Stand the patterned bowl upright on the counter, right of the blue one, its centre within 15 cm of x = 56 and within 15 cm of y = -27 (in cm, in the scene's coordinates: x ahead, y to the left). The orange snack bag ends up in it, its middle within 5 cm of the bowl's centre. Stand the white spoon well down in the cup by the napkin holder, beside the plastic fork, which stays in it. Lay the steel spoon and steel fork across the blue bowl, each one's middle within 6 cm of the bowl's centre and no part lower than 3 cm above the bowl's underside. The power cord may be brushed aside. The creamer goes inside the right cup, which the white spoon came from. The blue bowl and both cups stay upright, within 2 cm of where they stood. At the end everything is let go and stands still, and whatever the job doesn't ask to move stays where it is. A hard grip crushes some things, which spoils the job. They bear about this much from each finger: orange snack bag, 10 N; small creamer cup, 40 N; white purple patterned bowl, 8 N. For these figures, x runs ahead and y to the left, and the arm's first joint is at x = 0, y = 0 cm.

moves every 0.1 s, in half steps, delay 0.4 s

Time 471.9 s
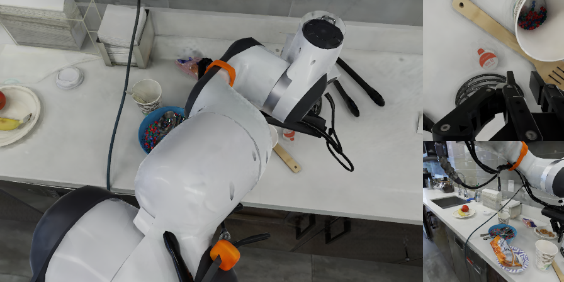C563 R546687363499599512405496532024e481588260

R532510495488514498500
R531510494488514498500
R532510492488514498500
R528506492490512497500
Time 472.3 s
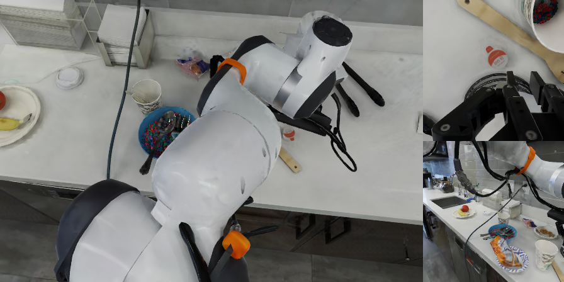C563 R550689365499599510407495536024e484593263

R520504491490510497500
R516502490490508497500
R512500489490508497500
R512498489491508495500
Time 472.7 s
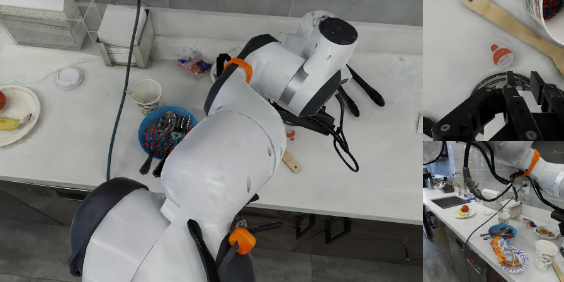C563 R553691366498600509408495539024e486596265

R510498488491508495500
R509498489491508495500
R506500492493506496500
hold
